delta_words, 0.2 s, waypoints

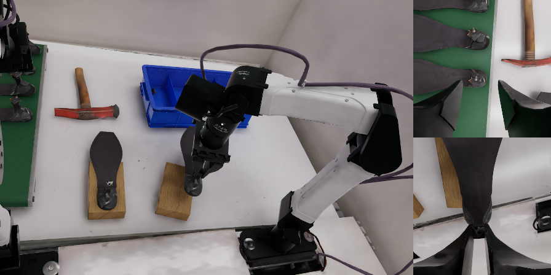R 166 572 463, 3 98 21, 100 -2 -2, 14. L -275 529 606, -14 67 73, 94 -15 31, 46. Camera 715, 22 69 69, 95 -30 0

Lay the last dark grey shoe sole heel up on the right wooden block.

R left 14 down 12 away 3 tipaway 3 cw 4 tipleft 1 close 14 L right 0 open 1
